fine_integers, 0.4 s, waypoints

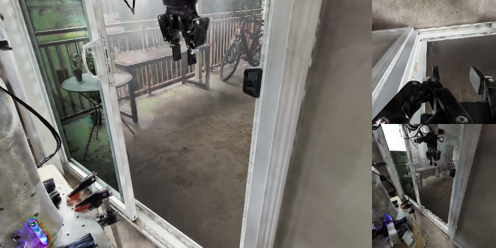R 398 -126 380, 8 4 -100, -3 100 4, 48. Camera 13 -566 508, 58 67 -46, 74 -67 -3
39812,-12616,38008,-498,30567,560,4754

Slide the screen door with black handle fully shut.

51932,-14048,34031,-2014,27040,-1604,33
